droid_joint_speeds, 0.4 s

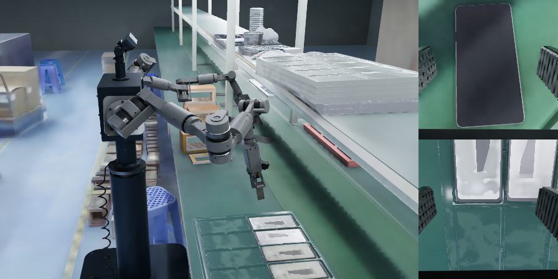R joints -50 30 68 -117 80 97 56, 437 -407 141, 19 0 -98, 0 -100 0, 79. L joints 38 54 -70 -46 -82 69 45, 669 531 70, 42 -42 -80, -70 -71 0, 80. Camera 87 -1704 829, 13 93 -34, 99 -13 0

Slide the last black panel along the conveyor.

[0.00, 0.00, 0.00, 0.00, 0.00, 0.00, 0.00, 0.01, -0.45, 0.28, 0.39, 0.52, 0.26, 0.13, -0.23, 0.00]
